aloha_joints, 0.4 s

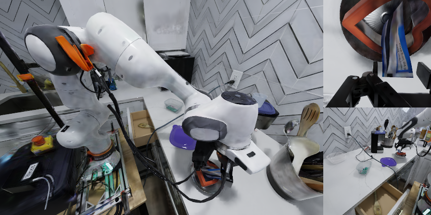R joints -35 8 -8 -121 1 142 8, 455 -421 59, 12 -16 -98, 79 62 0, 62. Camera 157 -478 515, 35 74 -57, 90 -44 -2
[-0.607, 0.142, -0.137, -2.107, 0.020, 2.477, 0.144, 0.70]

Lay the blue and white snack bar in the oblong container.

[-0.608, 0.161, -0.139, -2.093, 0.024, 2.484, 0.132, 0.71]
